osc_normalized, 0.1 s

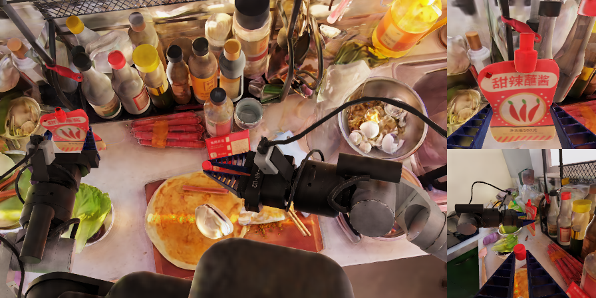R 276 78 290, 6 98 -20, 96 -11 -26, 18. L 325 394 155, 92 15 -35, 17 -98 3, 80. Camera 137 27 1096, 21 4 -98, 18 -98 0

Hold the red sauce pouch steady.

[0.034, -0.007, 0.024, 0.026, 0.026, -0.033, 1.00, 0.000, 0.000, 0.000, 0.000, 0.000, 0.000, 0.22]
